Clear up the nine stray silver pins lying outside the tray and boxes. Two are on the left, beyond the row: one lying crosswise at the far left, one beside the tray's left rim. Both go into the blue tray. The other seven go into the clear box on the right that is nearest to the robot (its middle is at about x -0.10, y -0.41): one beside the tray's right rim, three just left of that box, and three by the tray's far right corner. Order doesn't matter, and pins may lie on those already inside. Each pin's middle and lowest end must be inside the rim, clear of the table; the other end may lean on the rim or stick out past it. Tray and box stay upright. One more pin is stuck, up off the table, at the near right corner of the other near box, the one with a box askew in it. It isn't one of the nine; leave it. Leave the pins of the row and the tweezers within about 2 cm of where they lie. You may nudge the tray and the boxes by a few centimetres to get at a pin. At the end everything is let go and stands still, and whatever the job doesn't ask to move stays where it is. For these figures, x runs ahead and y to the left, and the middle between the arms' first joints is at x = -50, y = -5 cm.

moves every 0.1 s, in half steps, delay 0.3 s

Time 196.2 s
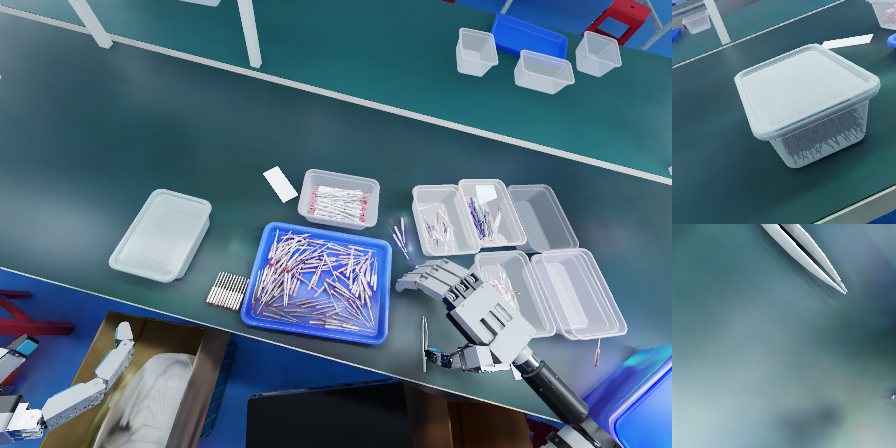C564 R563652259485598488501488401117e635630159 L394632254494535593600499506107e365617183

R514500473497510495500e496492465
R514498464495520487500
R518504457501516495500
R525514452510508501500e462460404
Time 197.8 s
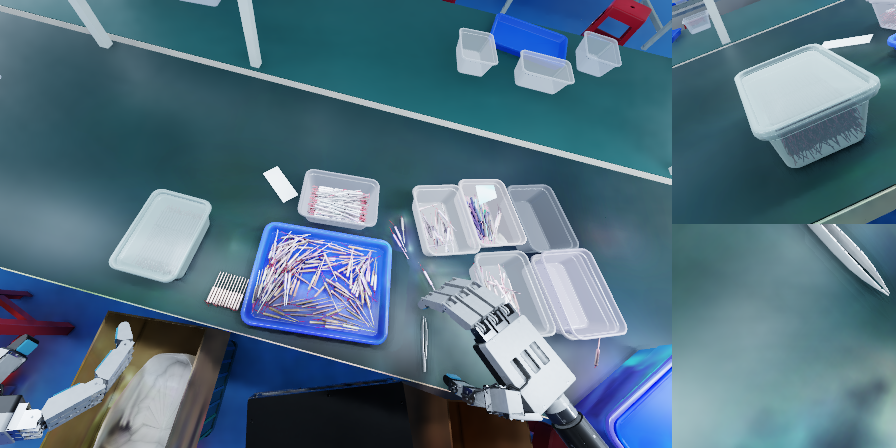C564 R569646250487599501493500400119e630623140 L394632254494535593600499506107e365617183

hold
hold
hold
R496502500497502499500e496500500
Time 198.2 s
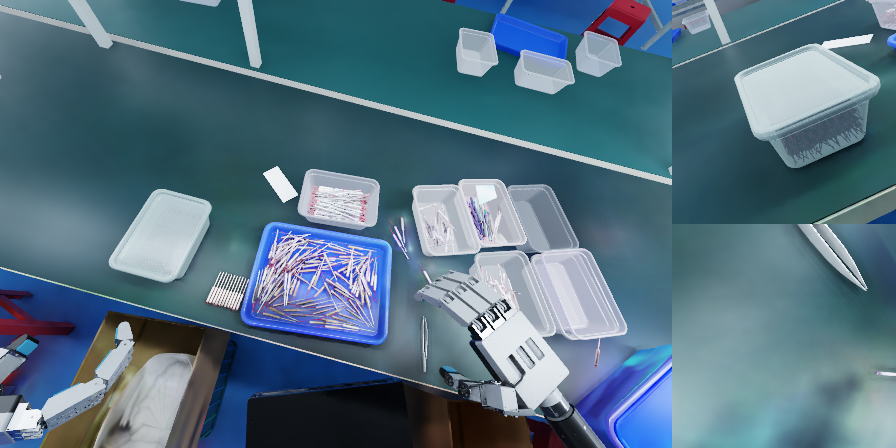C564 R568647252487599505495504400121e629624141 L394632254494535593600499506107e365617183

R487506501495502499500e492502507
R475510501490502499500e490506515
R469514502485504498500e489510525
R465512507485508498500e484512532
R462506511486512496500e482512536
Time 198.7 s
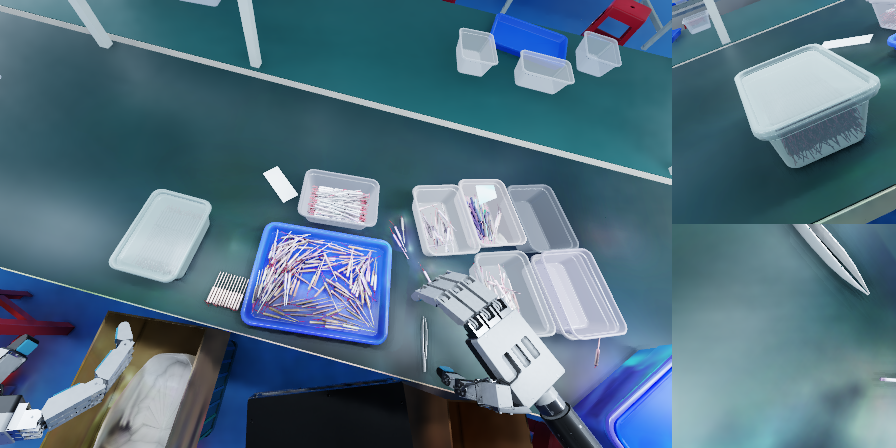C564 R565649252488599499493498400121e627625144 L394632254494535593600499506107e365617183

R466500518488516495500e478512541
R467488522490520499500e477510544
R471478526496524500500e477508544
R475466529502526503500e477506544
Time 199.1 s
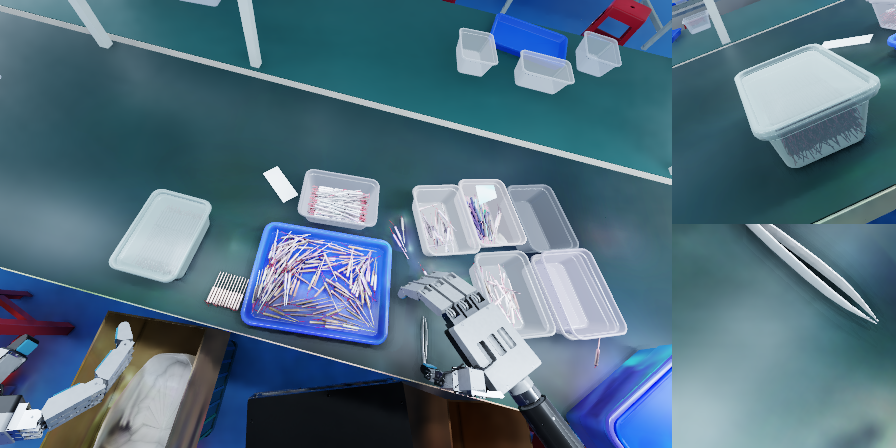C564 R557650255489599489482487403122e623627151 L394632254494535593600499506107e365617183

R481456530506526506500e479504543
R485450530509526507500e478504541
R488446526511524507500e479502536
R491450519511520507500e484500528
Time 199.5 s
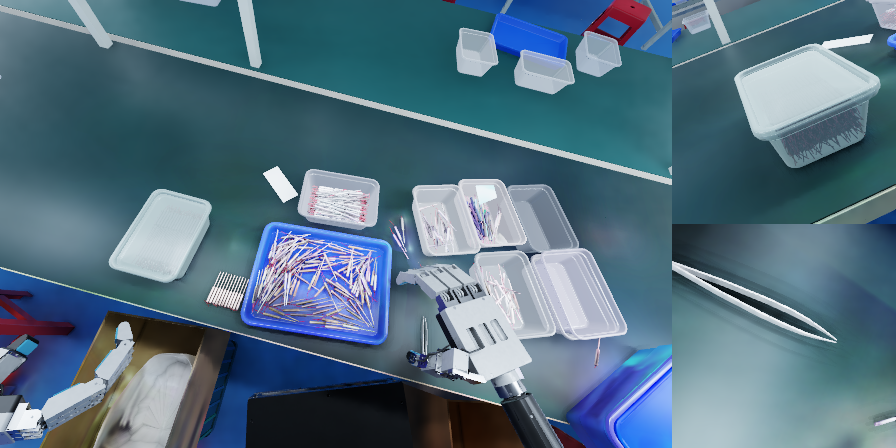C564 R553642261483598493463487408122e618628160 L394632254494535593600499506107e365617183

R492460514511514507500e489500521
R496476509508508505500e494500510
R499492503e498500504
hold
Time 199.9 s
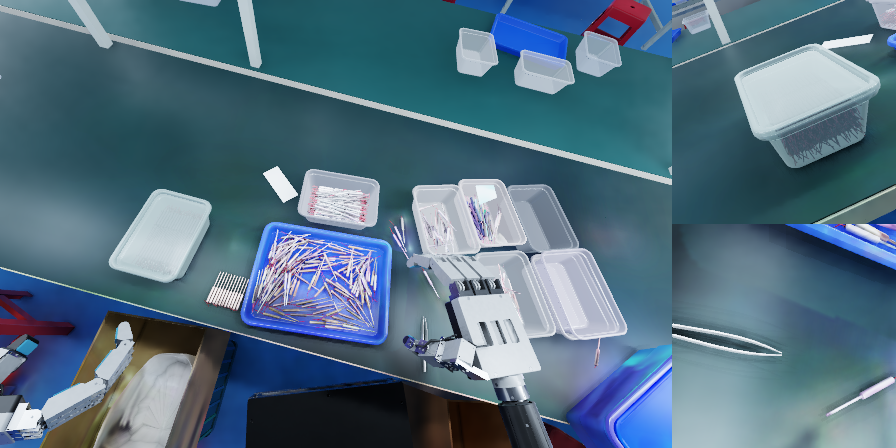C564 R551633265477597502452491413122e616629165 L394632254494535593600499506107e365617183

hold
hold
hold
R499536503500500500495
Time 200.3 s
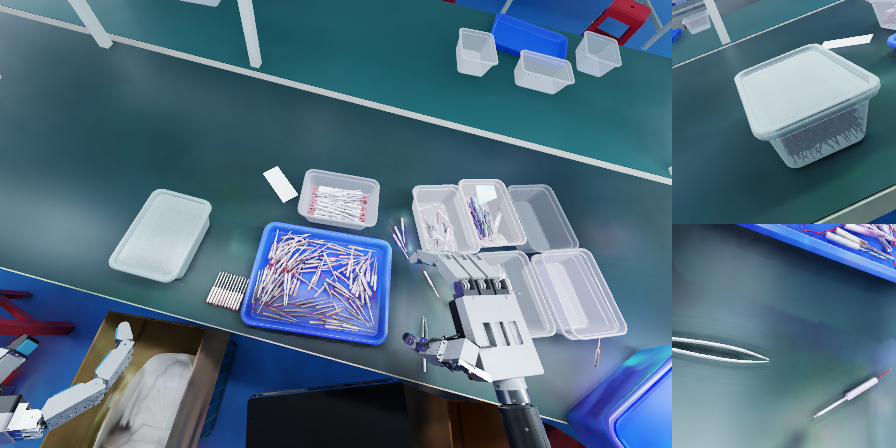C564 R551632265477597504451491413122e617629166 L394632254494535593600499506107e365617183

R500570504
R503582505e547510533
R503582505e543508537
R504556500
R508530493
R507516489
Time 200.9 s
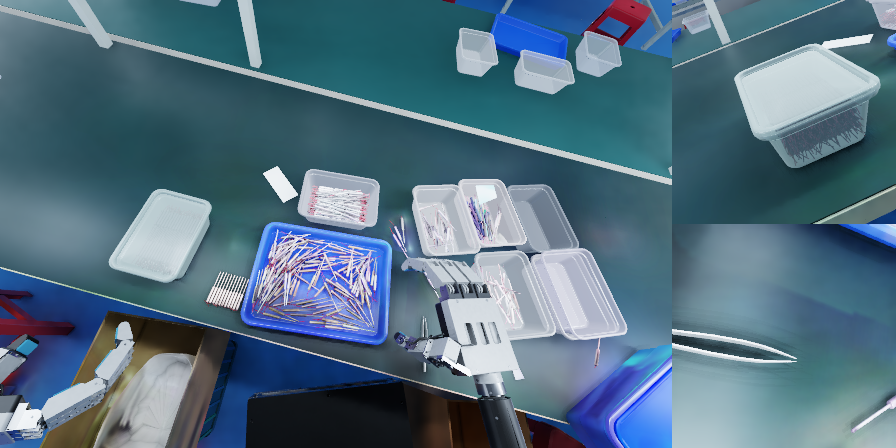C564 R551649266476597504451491413118e623630169 L394632254494535593600499506107e365617183

R506512487
R505508485e520500507
R507508484e521500508
R508508482
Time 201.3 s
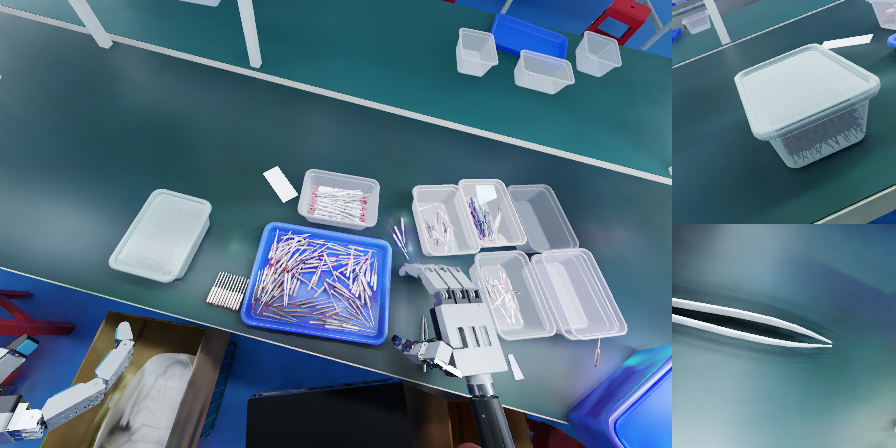C564 R552653264477597504451491413118e627630170 L394632254494535593600499506107e365617183

R508508479
R510504471496506498500
R511500463494512497500
R506500459494512497500
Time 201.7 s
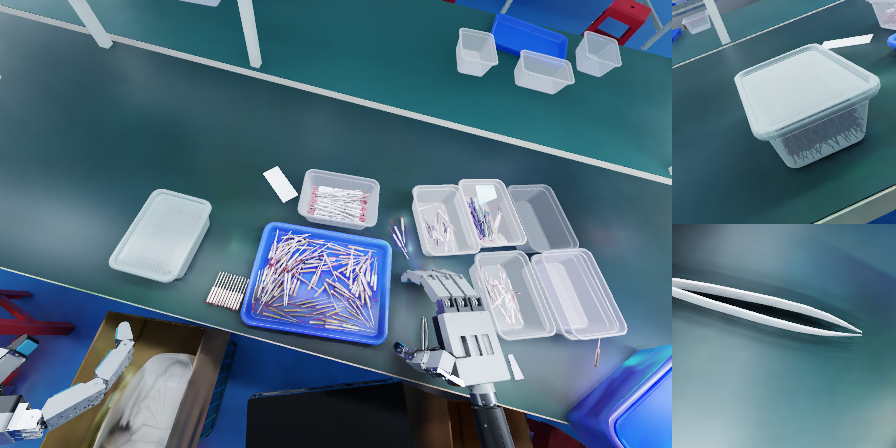C564 R554654260477597504451492413120e628630169 L394632254494535593600499506107e365617183

R505500457495512496500e486496480
R505502457496512493500e485496486
R503504459496510489500
R503504473496508493500
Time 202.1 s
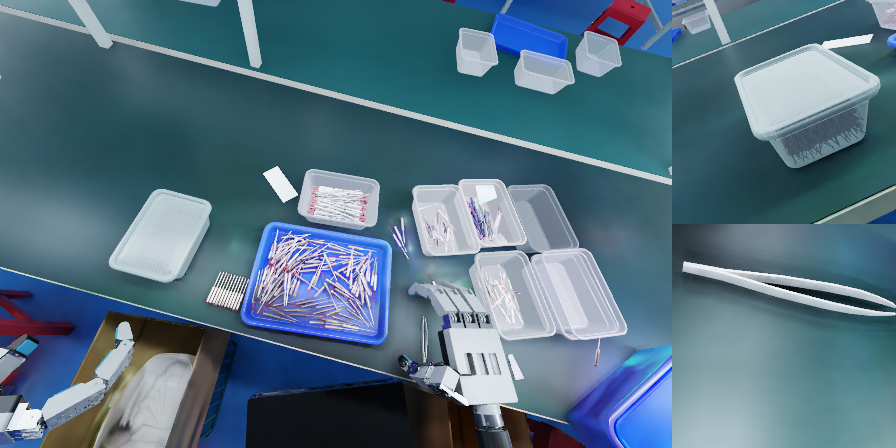C564 R556654252480598502442490419120e625629163 L394632254494535593600499506107e365617183

R501502486
R500498493
R499496498e505504516
R500484500e503504521
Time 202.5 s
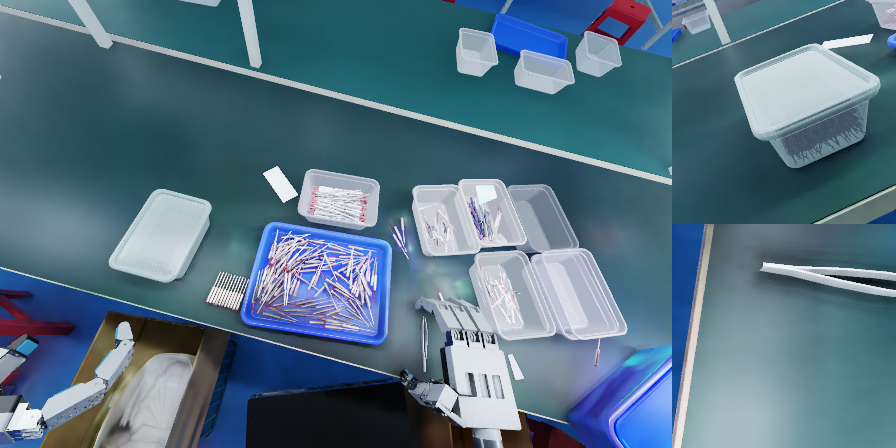C564 R557654246485599501438491422120e622629161 L394632254494535593600499506107e365617183

R500472500
R496460509505498497500
R494452517510496494500
R493474523514494492506
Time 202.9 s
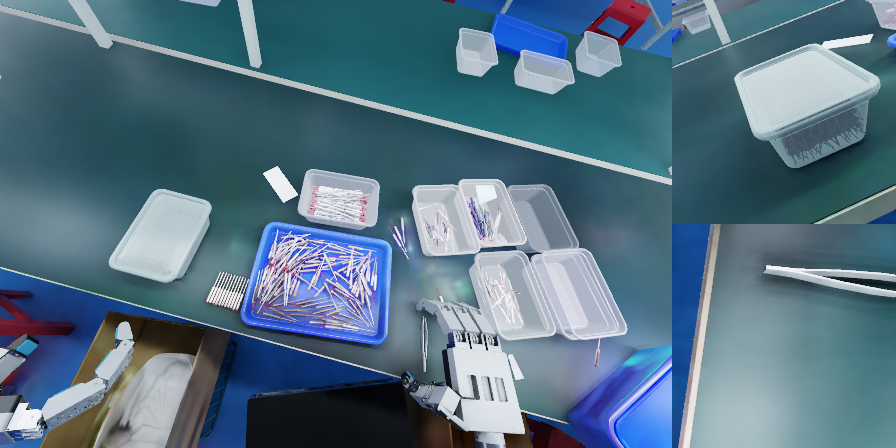C564 R557650246486599501438492422118e622629163 L394632254494535593600499506107e365617183

R492500526514492492506e516506542
R498506515508496493500e512504532
R500502504
hold
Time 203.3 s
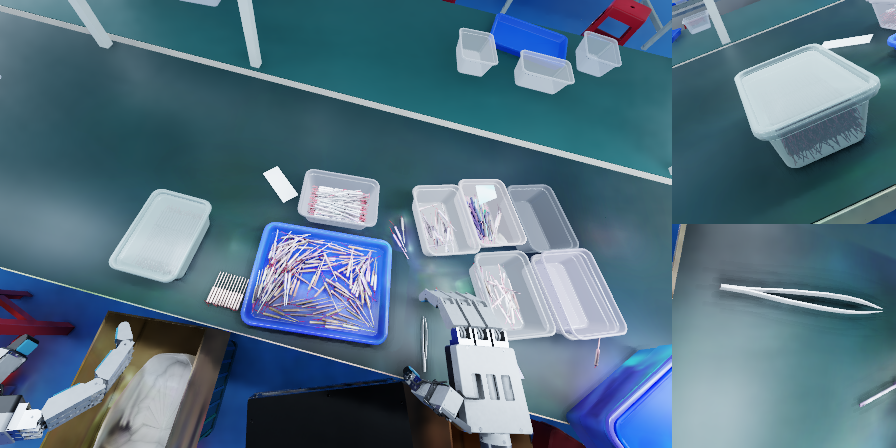C564 R555646250490599509441501419121e622629166 L394632254494535593600499506107e365617183

hold
hold
R514498508489504502496
R529498518480508502500
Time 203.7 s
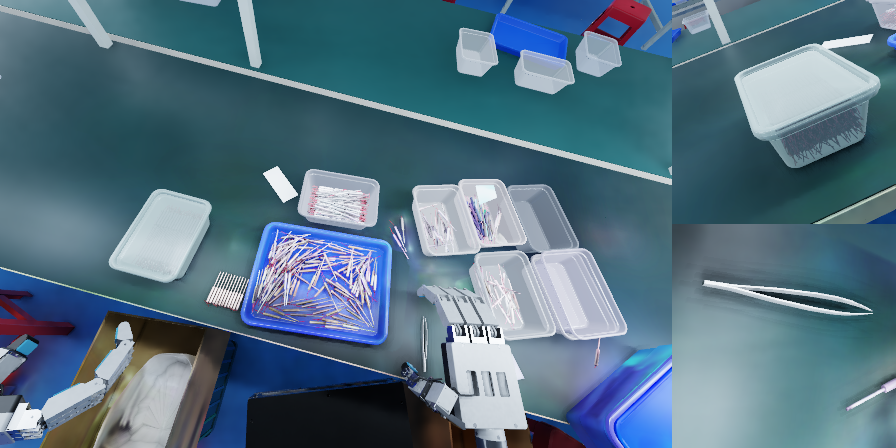C564 R556646251492599508441502420121e623630169 L394632254494535593600499506107e365617183

R528510520480508505500
R526524517481508504500
R517524506489504502500e509502520
R504520495e516502519
R503516489
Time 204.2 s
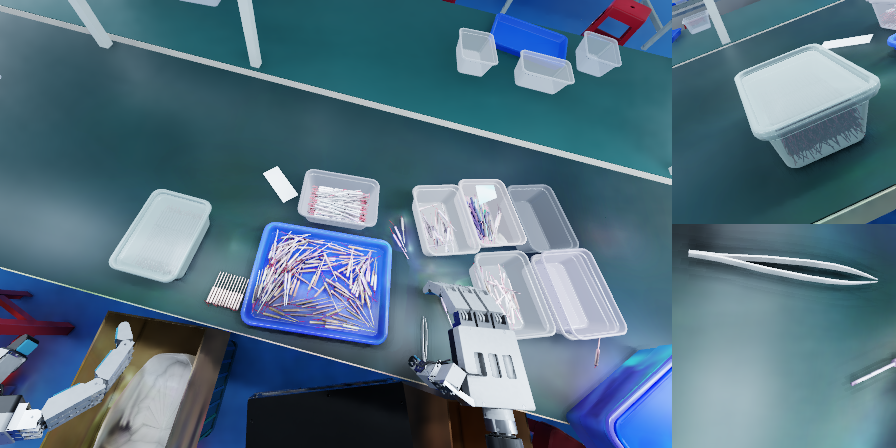C564 R561649254490599495437490423120e622630170 L394632254494535593600499506107e365617183

R505512485
R505508485
R504508484
R505508481
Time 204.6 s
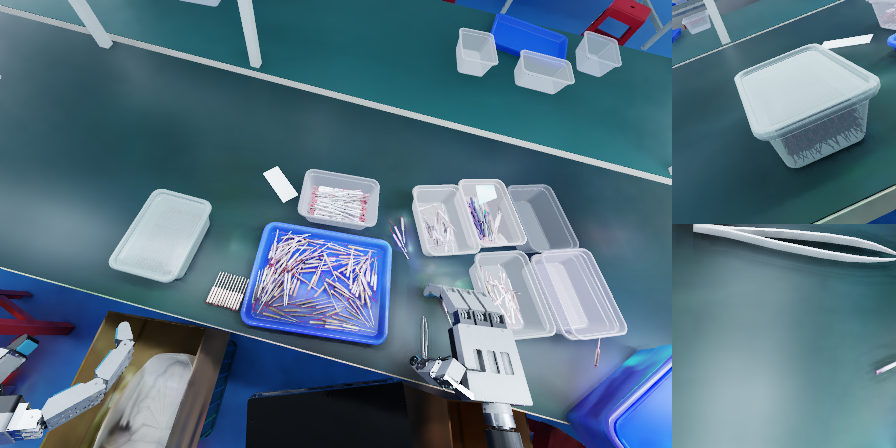C564 R562652252490599494436489424120e625630170 L394632254494535593600499506107e365617183

R507508477e513500502
R509508464501502497500e516500495
R513508455503502494500
R513508451504500495500
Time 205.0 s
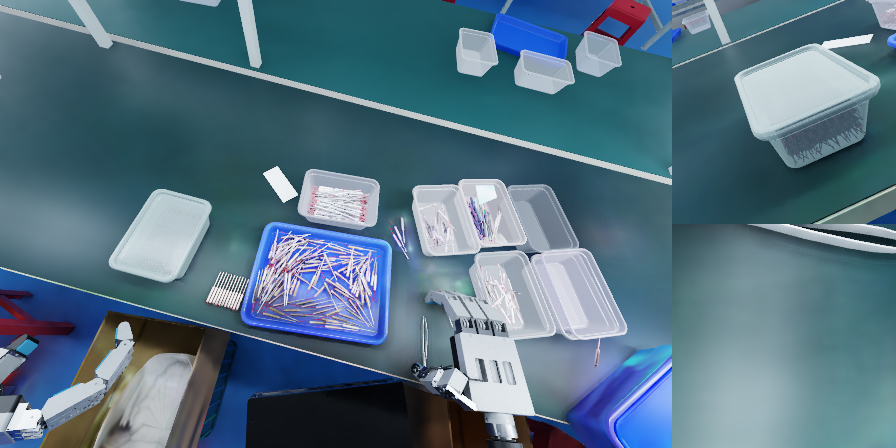C564 R563654248489599495436489424121e627630168 L394632254494535593600499506107e365617183

R513508448504500495500
R513508448505502497500
R513510448509502499500
R513510448510502501500
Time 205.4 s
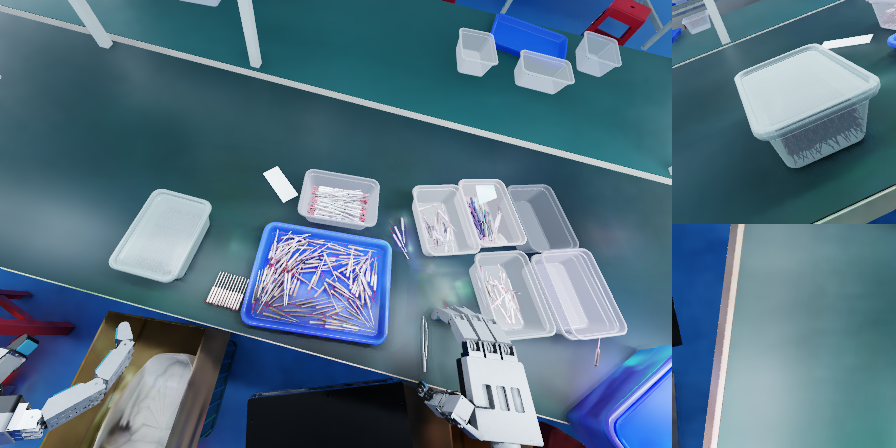C564 R566655238493600498435494424120e630629164 L394632254494535593600499506107e365617183

R514510450510500501500
R510508466507500500500
R505506481
R502500492
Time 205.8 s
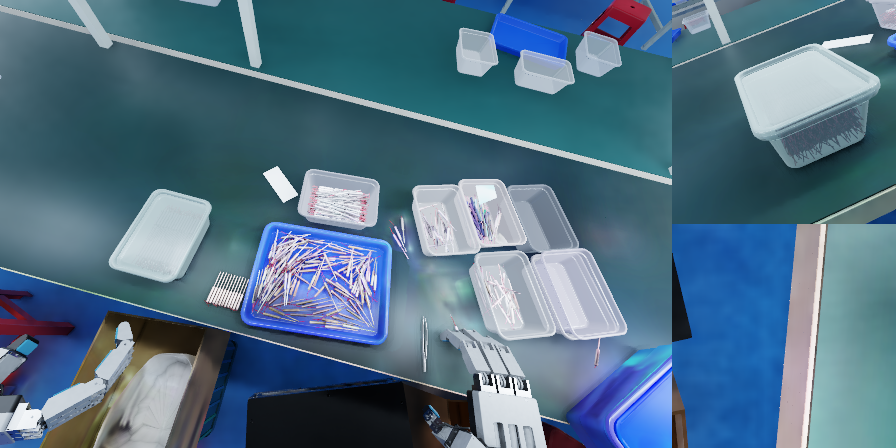C564 R569657227492599506434499425120e633628157 L394632254494535593600499506107e365617183

R501496497
R500484500
R500472500
R498460501505500501500
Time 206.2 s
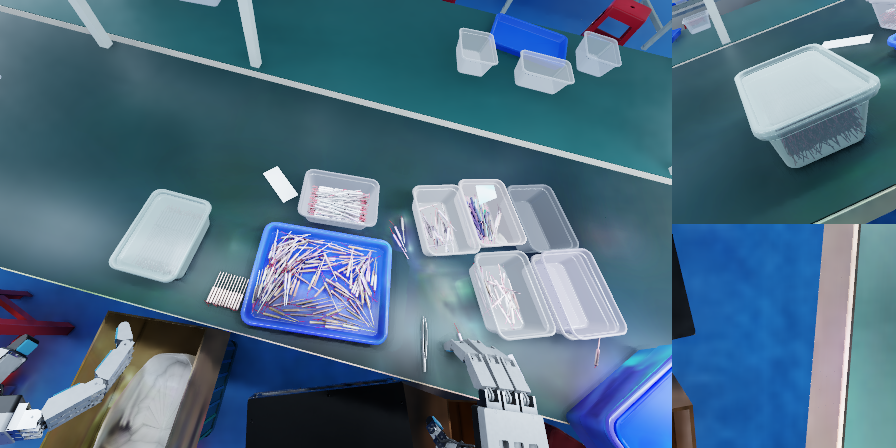C564 R569656225492599507434500425119e634628156 L394632254494535593600499506107e365617183

R497452502512500500500
R497476502515500498506
R495500503517500497506
R499504503510500497500
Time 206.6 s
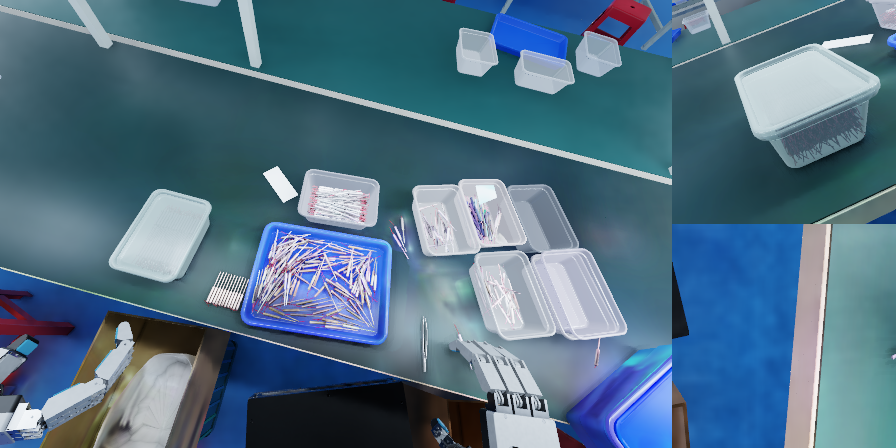C564 R569648226492599513434505425119e634628156 L394632254494535593600499506107e365617183

hold
hold
hold
R498500501e501500497
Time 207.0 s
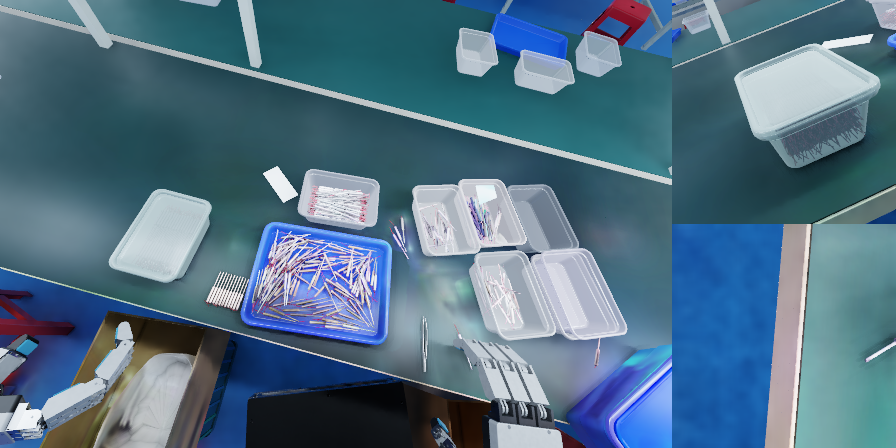C564 R569648226494598518434510425122e633628156 L394632254494535593600499506107e365617183

R492496502498496504500e503498494
R487494505497494506500e504496486
R483492510497492506500e504494479
R479488512496490509500e503492473
R480484514495490512500e504490467
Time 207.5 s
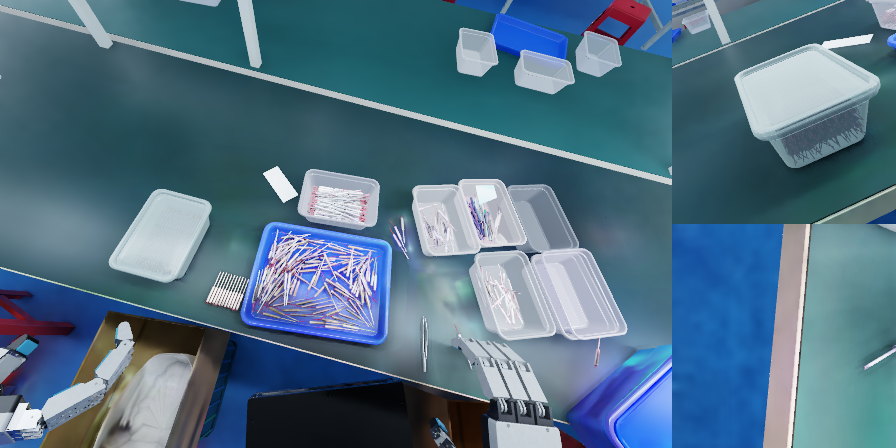C564 R567648227491598517436507424122e634628155 L394632254494535593600499506107e365617183

R481482516495488512500e504488463
R484480516494486510500e506486459
R490480515496486509500e507484456
R498480515498486508500e506480455
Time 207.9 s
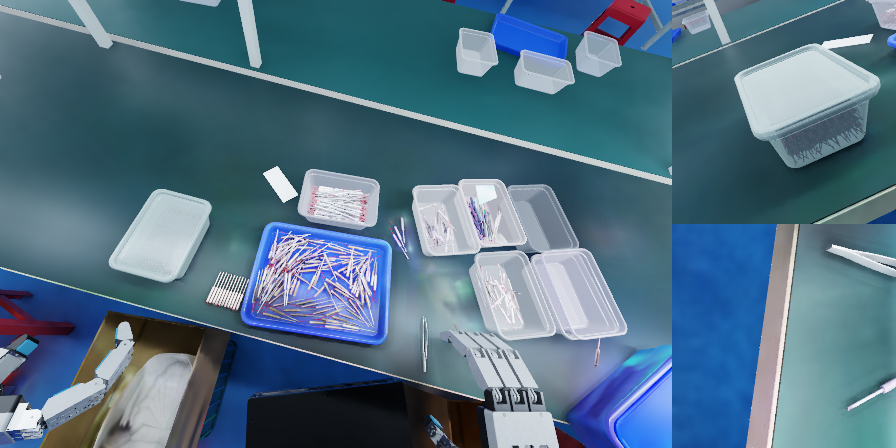C564 R561644230480597512444499417122e635625147 L394632254494535593600499506107e365617183

R505482513498486504500e506478452
R512486509497486502500e506476452
R518492503497486502500e506474452
R523496500497486499500e505472453
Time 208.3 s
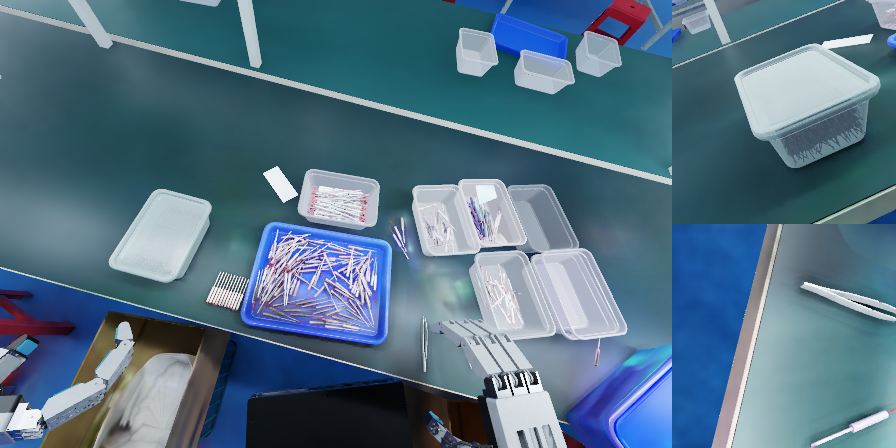C564 R560639233475596508453496412123e636622139 L394632254494535593600499506107e365617183

R527502495495486496500e504472456
R532508491493488492500e504472460
R531510486495488491500e504472463
R529512483493488492500e503474466
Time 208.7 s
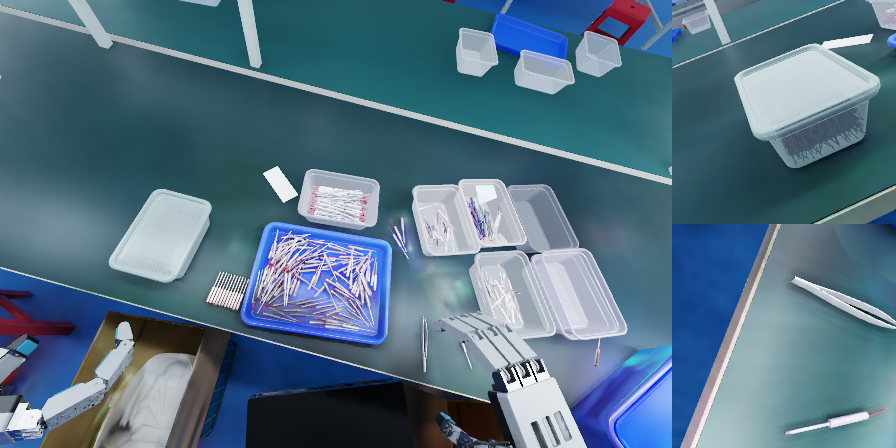C564 R564638233474597503464493407123e638616130 L394632254494535593600499506107e365617183

R529516483493490492500e502476471
R523512484494494494500e501480478
R520512486496496493500e500486484
R509506492e499492491
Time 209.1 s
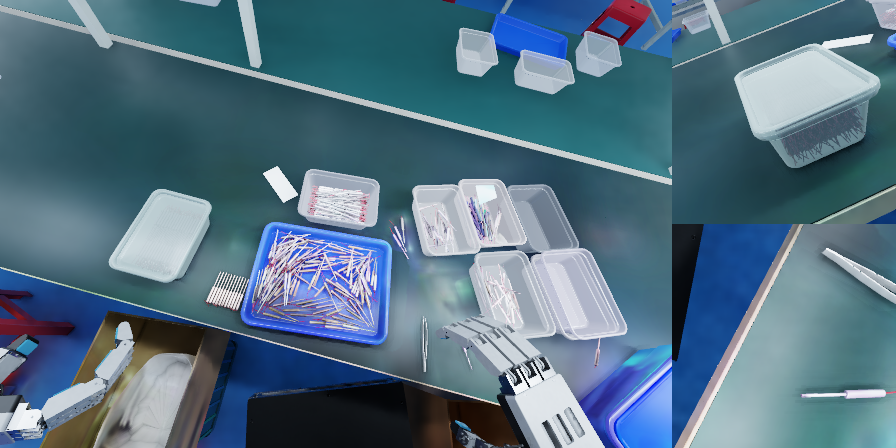C564 R571641229480598496472491404123e638611122 L394632254494535593600499506107e365617183

R506504499e498498497
hold
hold
hold
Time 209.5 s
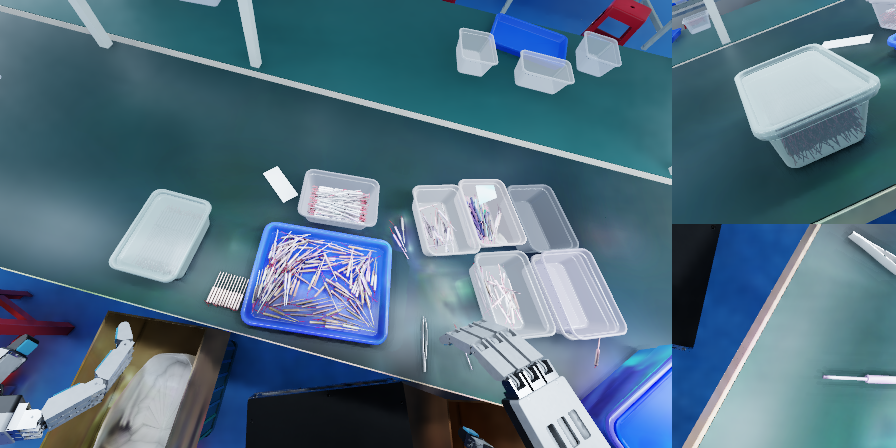C564 R573642228482598495474490404123e639609121 L394632254494535593600499506107e365617183

hold
R499530503499498498493
R497560506499498498493
R498548501
R501528495
R504518486
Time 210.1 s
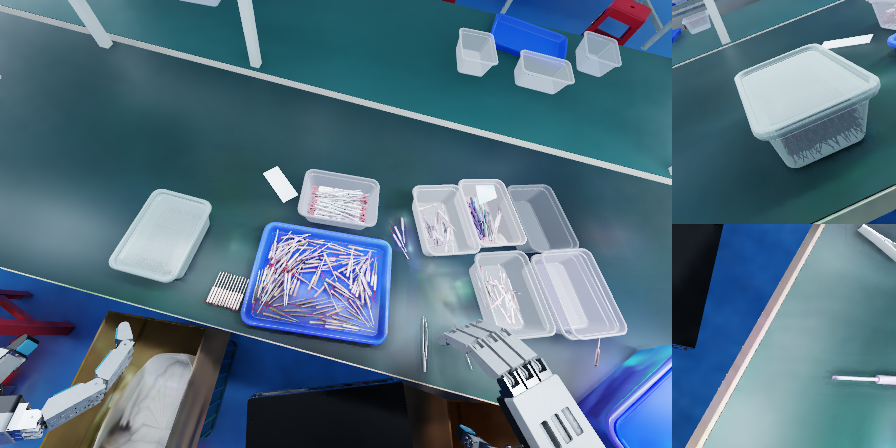C564 R572648228482598494474489404115e641610122 L394632254494535593600499506107e365617183

R504512484
R501508483
R501506483
R502508480
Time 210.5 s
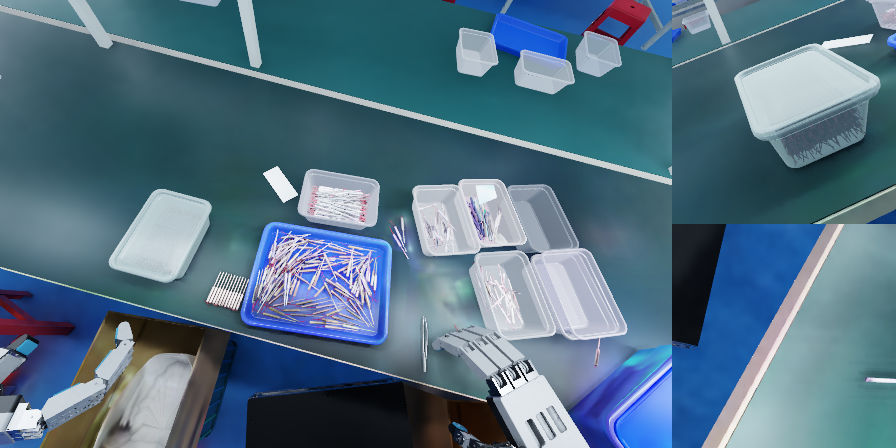C564 R573652226483598494474490404115e647612125 L394632254494535593600499506107e365617183

R503510477
R495510475501510497500
R486510476504518495500
R479510476504520495500
